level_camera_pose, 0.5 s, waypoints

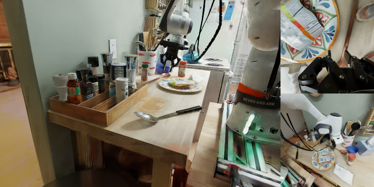R 186 218 1049, -17 99 0, -88 -15 46, 44. Camera 293, 1 35 94, 100 -3 0
R547554512483599500412485546044

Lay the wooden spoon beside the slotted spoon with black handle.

R538557522500600500418500558044
